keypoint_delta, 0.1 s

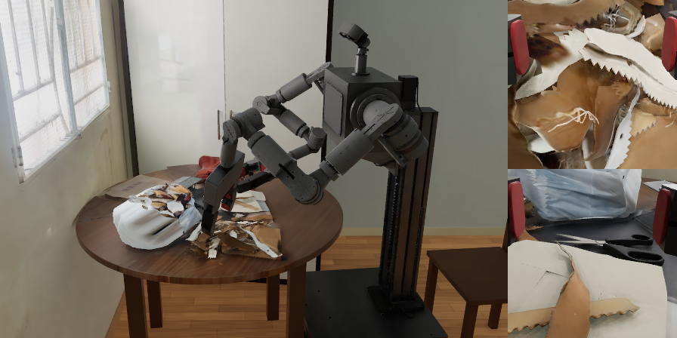R -91 780 1971, -81 17 -57, -57 0 82, 106. L -128 796 1672, -14 86 49, 52 -35 78, 106. Camera 880, 0 34 94, 100 0 0

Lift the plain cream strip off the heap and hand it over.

R499501502504501496499501503 L504503504502498500503501501
